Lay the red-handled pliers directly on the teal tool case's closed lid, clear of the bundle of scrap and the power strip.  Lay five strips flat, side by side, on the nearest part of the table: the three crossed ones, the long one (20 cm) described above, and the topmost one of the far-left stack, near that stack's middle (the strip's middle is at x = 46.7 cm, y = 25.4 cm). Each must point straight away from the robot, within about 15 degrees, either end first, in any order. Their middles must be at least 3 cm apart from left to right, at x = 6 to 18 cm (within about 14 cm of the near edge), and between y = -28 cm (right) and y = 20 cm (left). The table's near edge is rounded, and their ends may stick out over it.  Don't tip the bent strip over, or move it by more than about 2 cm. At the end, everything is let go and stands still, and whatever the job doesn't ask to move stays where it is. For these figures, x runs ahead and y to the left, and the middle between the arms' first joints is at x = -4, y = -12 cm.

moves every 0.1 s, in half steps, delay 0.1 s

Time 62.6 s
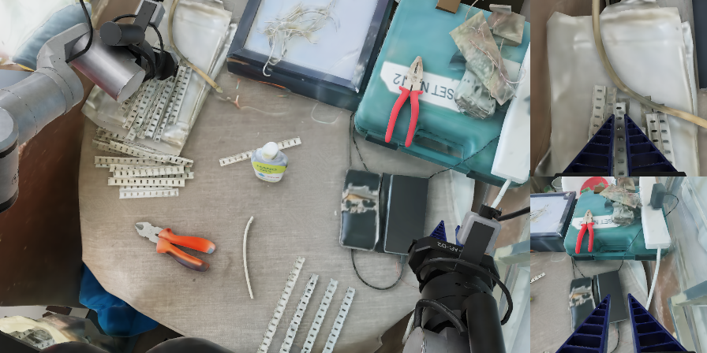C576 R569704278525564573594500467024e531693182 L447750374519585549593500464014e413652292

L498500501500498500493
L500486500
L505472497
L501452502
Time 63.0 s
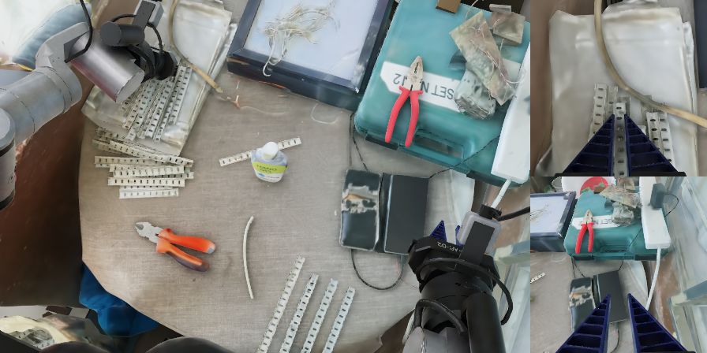C576 R569704278525564573594500467024e531693182 L447749374518586549594500465014e411651292

L503444501
L505464502
L505488502
hold
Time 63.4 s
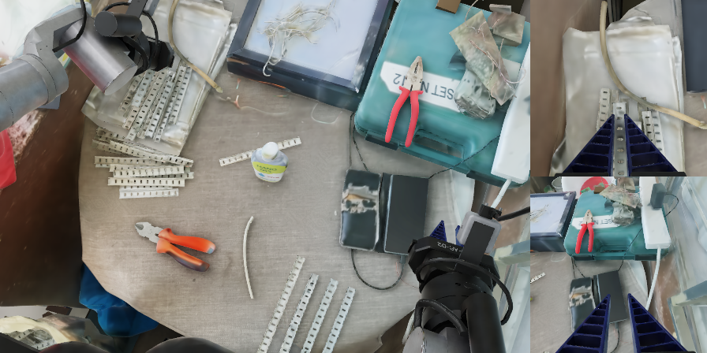C576 R569704278525564573594500467024e531693182 L447741375518585549594500465014e407645293

hold
L505500479
L510500459
L514502436498504501490
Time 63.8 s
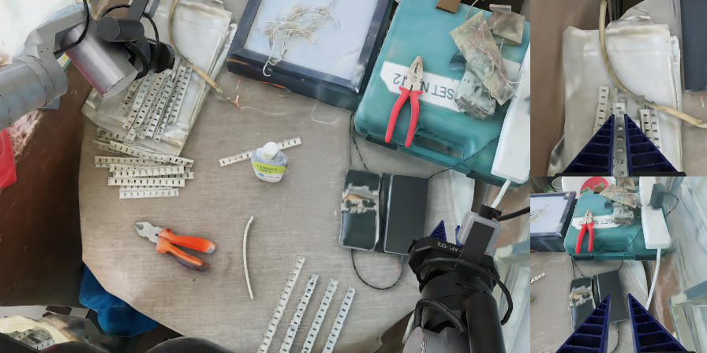C576 R569704278525564573594500467024e531693182 L447741372518585549594500466014e405644293

L516504426
L513504442
L515504443499504498490
L514500436
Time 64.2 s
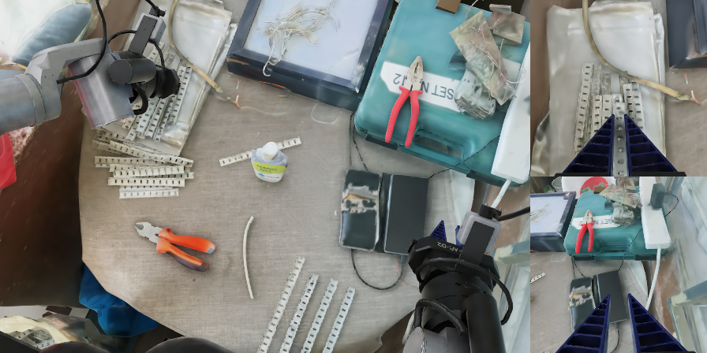C576 R569704278525564573594500467024e531693182 L450741360518585549594500465014e399641291

L517502424
L512500453
L512500453
L511498443500502500490
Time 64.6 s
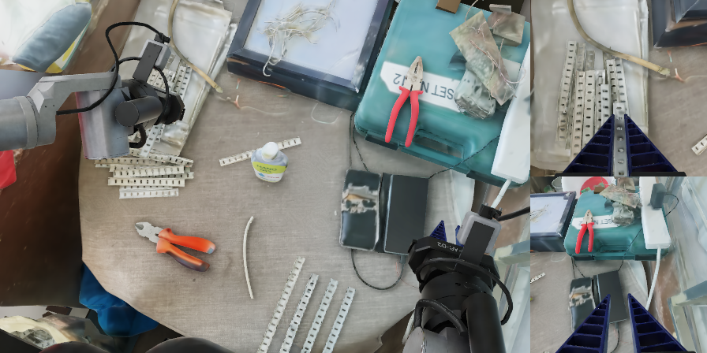C576 R569704278525564573594500467024e531693182 L452741348519585549593500464014e394641289

L519502423
L510500454e484514486
L512500453e486516485
L514500441
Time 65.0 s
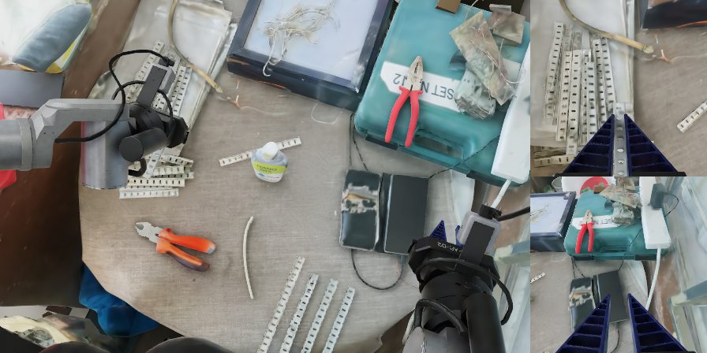C576 R569704278525564573594500467024e531693182 L454741337519585548593500463014e391642287

L521502424499504498490
L516500452
L517502451
L522502442
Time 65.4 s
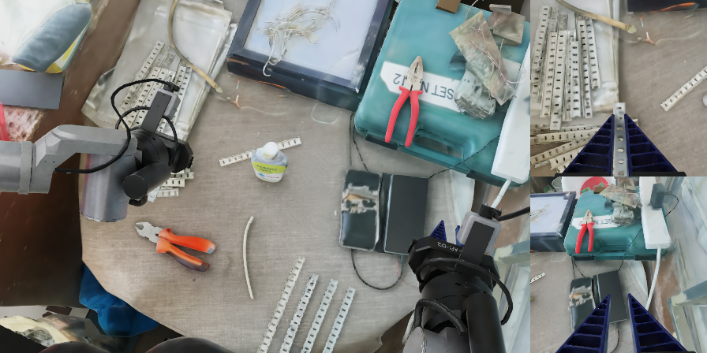C576 R569704278525564573594500467024e531693182 L457741326520585549593500462014e389645285

L531504425
L518502452
L521502453498504501490
L528502445
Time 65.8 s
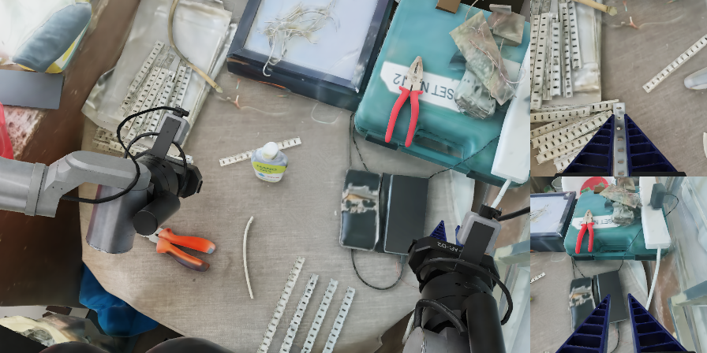C576 R569704278525564573594500467024e531693182 L461742315520585549592500462014e390649284

L539504428e519546488
L523502457e510532488
L527502461
L537500454502502499490
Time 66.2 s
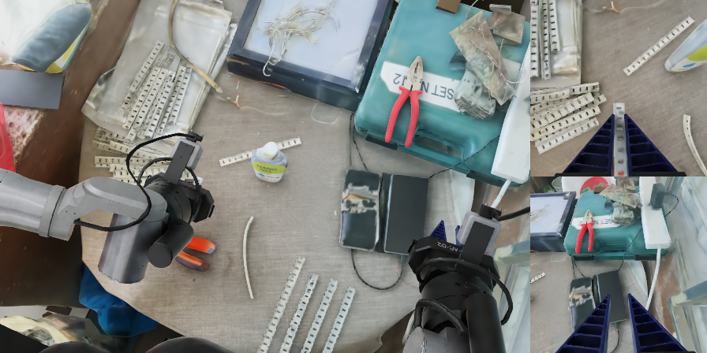C576 R569704278525564573594500467024e531693182 L466742305520585548592501461014e394656282

L549504434
L526504459
L533502463
L542502458
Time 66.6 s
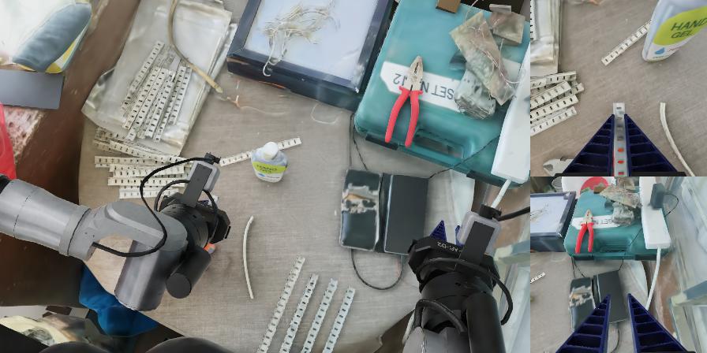C576 R569704278525564573594500467024e531693182 L474742296521585548592500460014e401663281

L555504445
L532502470e528532485
L535502471500502500490e531530482
L544504464
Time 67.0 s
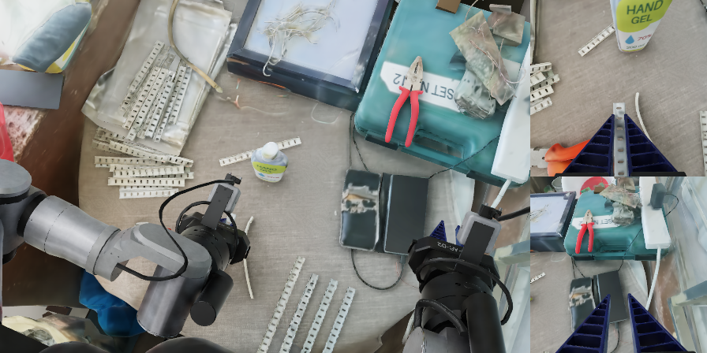C576 R569704278525564573594500467024e531693182 L482743287521585548592500460014e409670279

L558504452499504498490
L534502474
L534502474
L547504465
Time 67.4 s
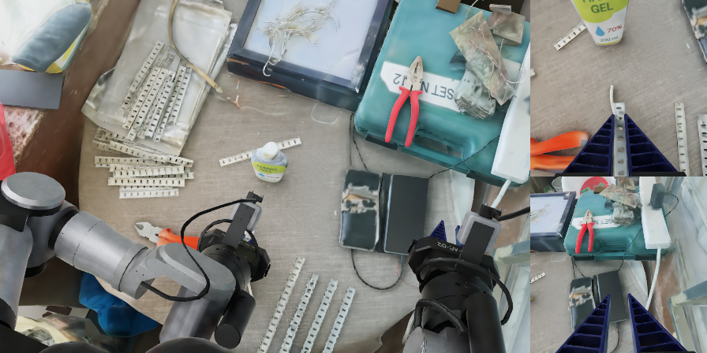C576 R569704278525564573594500467024e531693182 L491743280522585548591499458014e418676275

L558502452
L532502475
L527516477
L527528477503500501490
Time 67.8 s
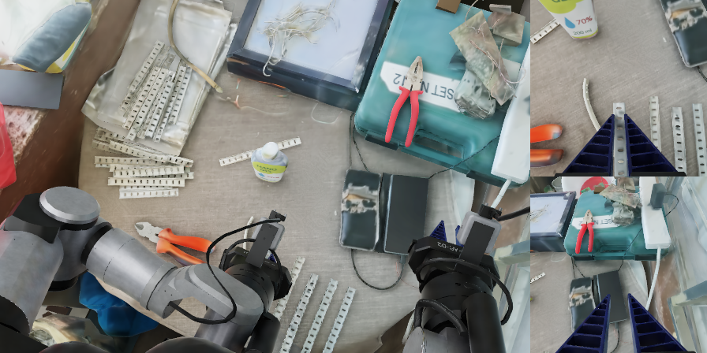C576 R569704278525564573594500467024e531693182 L500744272523585548591499458014e428680271

L529530469
L515522481
L504522491
L500524496502502499490
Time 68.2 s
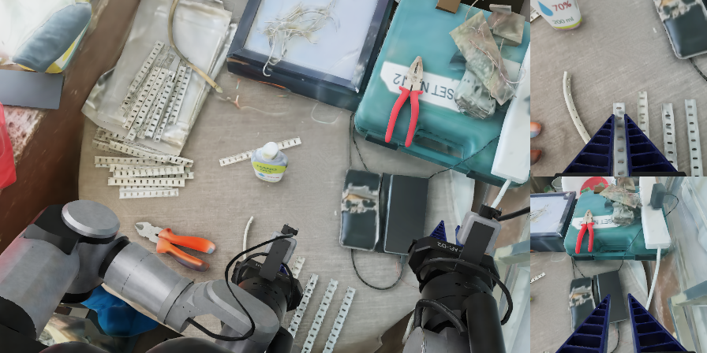C576 R569704278525564573594500467024e531693182 L504749268523585548591500458014e433682267

L497524495
L500520496
L501518497
L501514497
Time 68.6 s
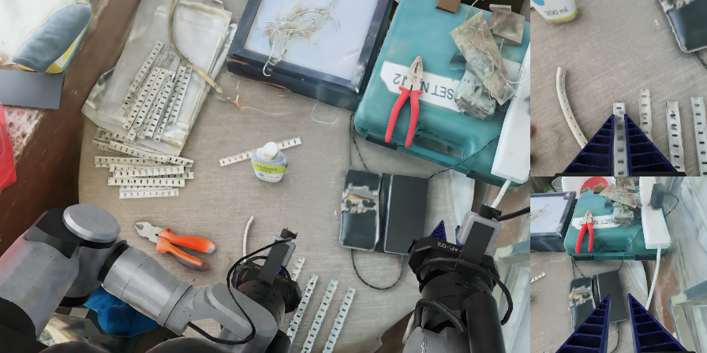C576 R569704278525564573594500467024e531693182 L504753268523584549590500457014e433683266

L498512496
L500512496502500499490
L500516496
L500512496
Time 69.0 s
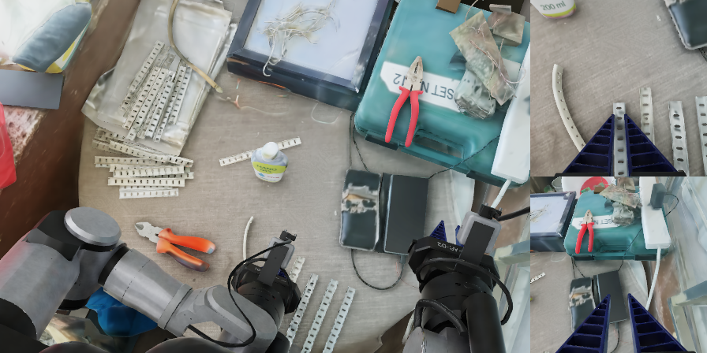C576 R569704278525564573594500467024e531693182 L504756267524584550590500457014e433684265

hold
hold
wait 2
L499502498500500500514
L499502498500500500511
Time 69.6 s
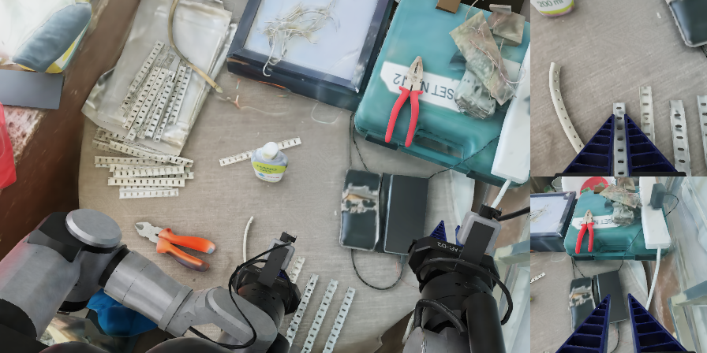C576 R569704278525564573594500467024e531693182 L504757267524583550590500457015e433684265

L500500500500500500508
hold
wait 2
L503478505
L505458509
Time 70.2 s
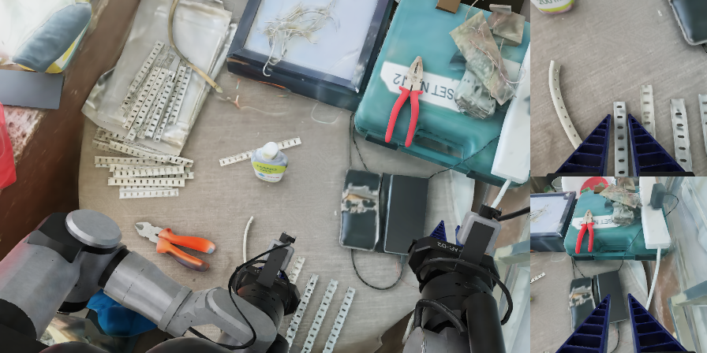C576 R569704278525564573594500467024e531693182 L504756267524584550590500457024e432684265

L496438522
L484428531
L468440539
L458458540
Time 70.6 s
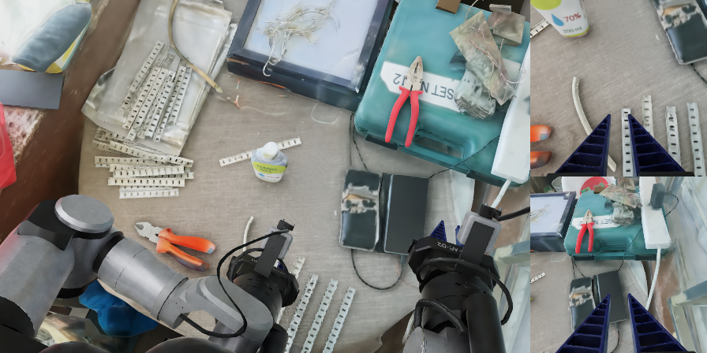C576 R569704278525564573594500467024e531693182 L502744271524584549590500457024e430681270

L450470539
L450472539
L447474541
L448476538
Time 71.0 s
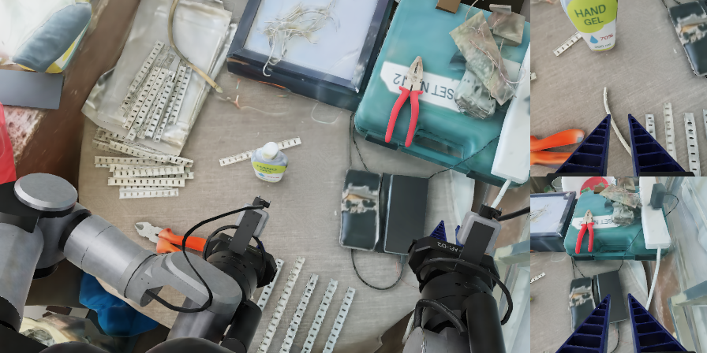C576 R569704278525564573594500467024e531693182 L492738279524583550590500457024e419675276

L455480530e446478508
L462484526e453482504
L468488521
L475490517
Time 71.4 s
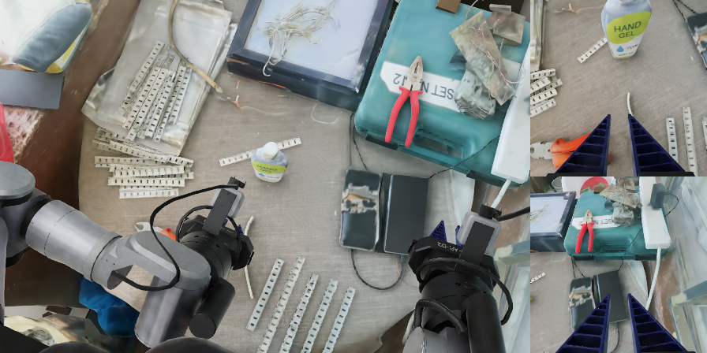C576 R569704278525564573594500467024e531693182 L483734286524583550590500457024e409670279

L481492512
L485494510
L486494507
L486496507
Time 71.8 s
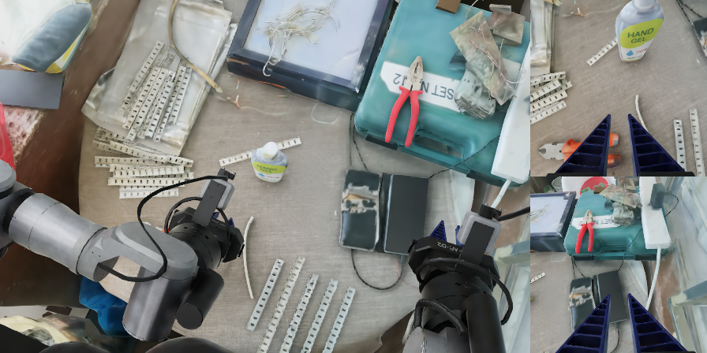C576 R569704278525564573594500467024e531693182 L480733288524583550590500457024e405667280

L486496507
L487496509
L487494509
L491496505
